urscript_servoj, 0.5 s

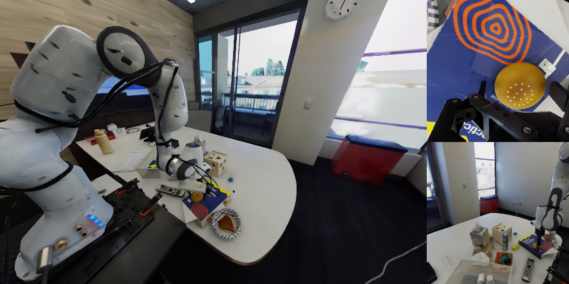R joints -34 41 0 -139 -30 180 -26, 375 -206 62, -1 -1 -100, -35 94 0, 87. Camera -1 -538 660, 78 45 -44, 50 -87 -1
servoj([-0.5960, 0.7192, -0.0084, -2.4224, -0.5311, 3.1337, -0.4480])
rq_move(2)

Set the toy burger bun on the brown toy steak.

servoj([-0.5795, 0.7686, -0.0212, -2.3971, -0.5254, 3.1765, -0.4324])
rq_move(159)
